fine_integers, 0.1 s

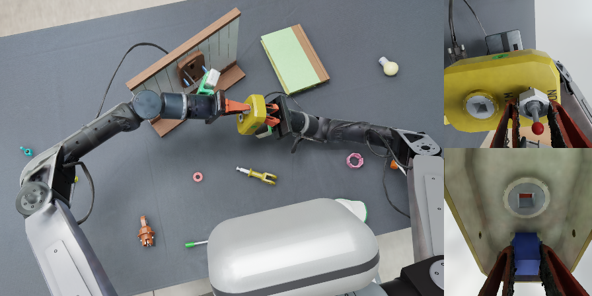R 447 -102 220, 19 78 60, -98 13 13, 18. L 451 -59 239, -14 -92 -35, -13 -34 93, 21. Camera 164 69 1029, 26 -7 -96, -25 -97 0
44748,-10201,22029,-5609,8466,13821,1767,45128,-5887,23881,19209,-2171,-532,2128

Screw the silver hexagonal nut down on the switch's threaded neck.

44500,-10046,21946,-5713,8340,13942,0,45249,-6241,23959,18516,-5707,2017,271
